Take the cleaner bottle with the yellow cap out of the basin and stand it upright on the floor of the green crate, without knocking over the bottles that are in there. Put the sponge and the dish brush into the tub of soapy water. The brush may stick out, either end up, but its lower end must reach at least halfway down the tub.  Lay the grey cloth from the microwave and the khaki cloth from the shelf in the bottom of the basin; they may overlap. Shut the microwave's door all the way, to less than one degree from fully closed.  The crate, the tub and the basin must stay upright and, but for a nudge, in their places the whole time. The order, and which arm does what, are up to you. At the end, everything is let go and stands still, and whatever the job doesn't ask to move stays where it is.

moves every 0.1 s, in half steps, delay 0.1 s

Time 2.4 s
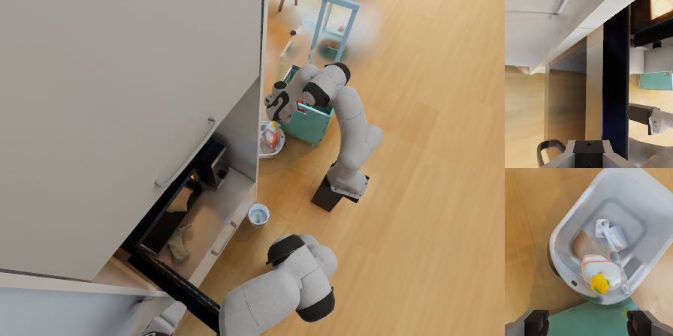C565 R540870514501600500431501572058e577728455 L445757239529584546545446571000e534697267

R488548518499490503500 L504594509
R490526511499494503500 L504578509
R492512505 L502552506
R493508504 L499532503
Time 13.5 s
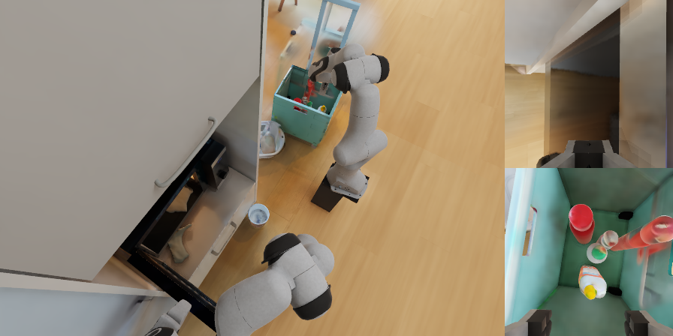C565 R604837545498600502526499596055e607712455 L445770241529583548545444570000e532697268

R337488403496440493500
R339488406498436494500
R342486409500434496500
R345484412500434496500
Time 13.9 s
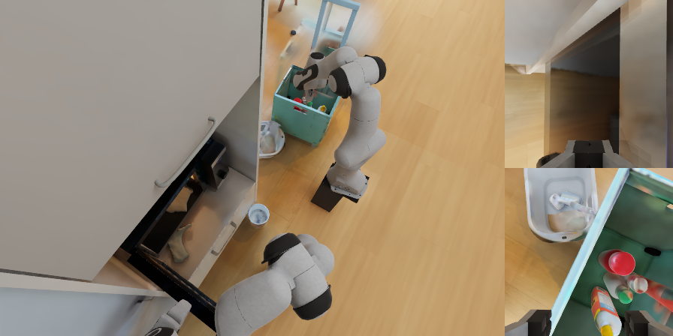C565 R576837533498600500495500600055e602709449 L445770241529583548545444570000e532697268

R348482415502434496500
R354488421502434496500
R357492426502434496500
R369512442502438496500
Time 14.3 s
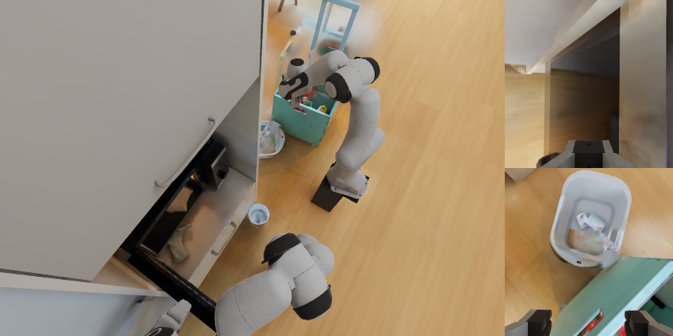C565 R550836520497600499461500592055e596709445 L445770241529583548545444570000e532697268

R381530456501444494500
R402564477500450496500
R417592494500456496500
R437624512499460498500
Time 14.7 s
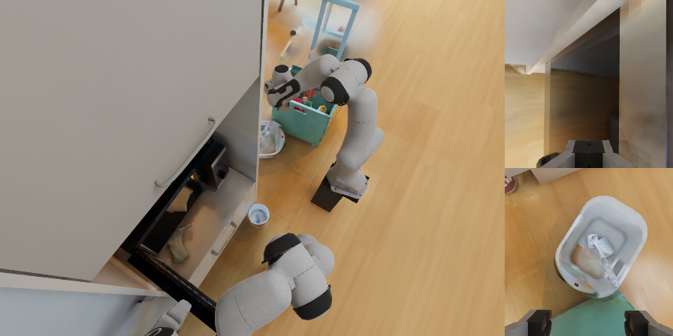C565 R532841512496600498438499578055e590713447 L445770241529583548545444570000e532697268

R450644523497466499500
R464664533496470500496
R473676539496474500500
R479682545494476502500
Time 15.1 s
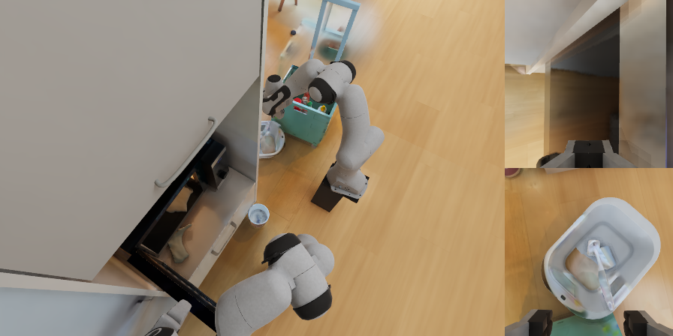C565 R527862513495600495426500568048e582727458 L445770241529583548545444570000e532697268

R477684546495476503500
R476680544495476503500
R474676545496478505500
R474656541496480505500
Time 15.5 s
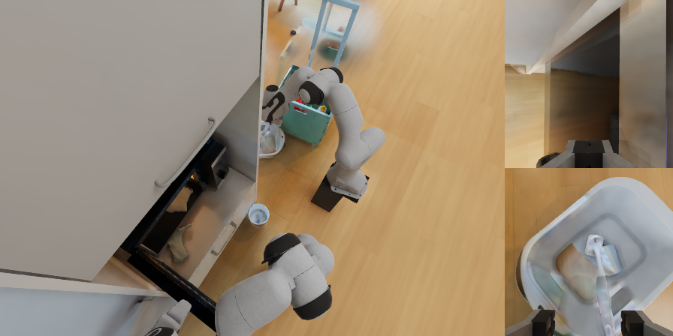C565 R525889518494599490419501559049e578748470 L445770241529583548545444570000e532697268

R474636538496482505500
R477602534498484504496
R480572527498488501500
R485538521499492498500
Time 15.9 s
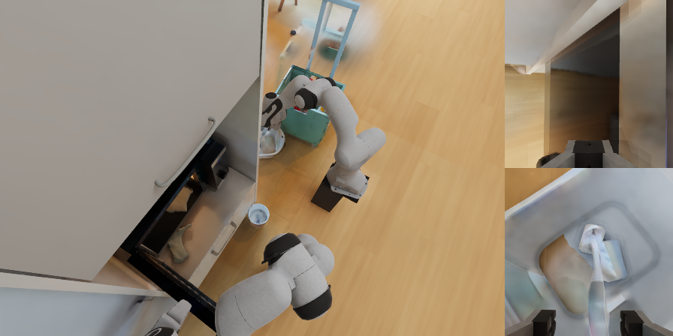C565 R523908521492599488416499554042e577766475 L445770241529583548545444570000e532697268

R488514515501494497500
R492500510500494496500
R494494506500494496500
R498496504500494496500
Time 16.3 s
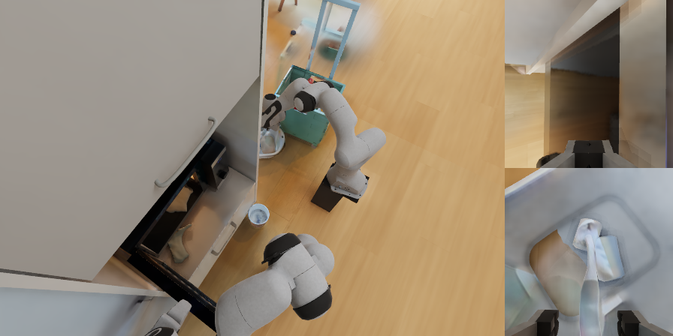C565 R522910523491599489415498553044e577771476 L445770241529583548545444570000e532697268

R498496501500494496500
hold
hold
hold
